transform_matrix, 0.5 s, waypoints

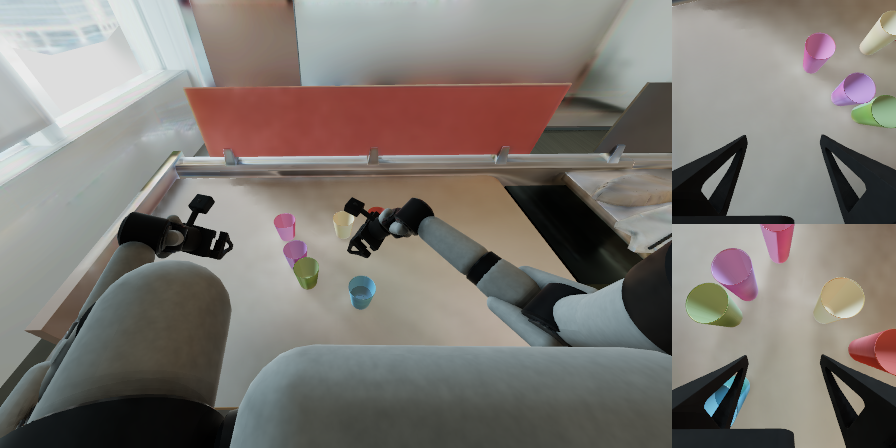R 556 2 130, 28 50 -82, 87 -50 -1, 89. L 499 394 183, 55 -15 -82, -26 -97 0, 89. Base. Camera 62 59 706, 70 1 -72, 1 -100 -1
right matrix: 0.411 0.867 0.282 0.556 0.707 -0.499 0.501 0.002 0.575 -0.006 -0.818 0.130; gripper: 0.089
left matrix: 0.791 -0.260 0.554 0.499 -0.212 -0.966 -0.150 0.394 0.574 0.001 -0.819 0.183; gripper: 0.089
base: 0.000 0.000 0.000

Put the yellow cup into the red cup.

right matrix: 0.411 0.867 0.283 0.556 0.707 -0.499 0.501 0.002 0.575 -0.006 -0.818 0.131
left matrix: 0.790 -0.259 0.556 0.499 -0.212 -0.966 -0.149 0.394 0.575 0.000 -0.818 0.183
base: 0.025 -0.002 0.000
